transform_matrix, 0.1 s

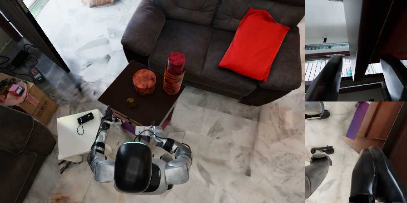R 253 -5 738, 31 34 -89, 95 -1 32, 0. L 378 226 745, 99 -8 -15, -15 1 -99, 46. Camera -41 -47 1822, 40 1 -91, 2 -100 0
right matrix: -0.099 0.947 0.306 0.253 0.940 -0.012 0.340 -0.005 0.326 0.322 -0.889 0.738; gripper: 0.000
left matrix: -0.078 -0.147 0.986 0.378 -0.997 0.010 -0.077 0.226 0.002 -0.989 -0.147 0.745; gripper: 0.046

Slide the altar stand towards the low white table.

right matrix: -0.087 0.949 0.302 0.248 0.946 -0.015 0.323 -0.009 0.311 0.314 -0.897 0.734
left matrix: -0.092 -0.153 0.984 0.378 -0.996 0.006 -0.092 0.223 0.008 -0.988 -0.153 0.743
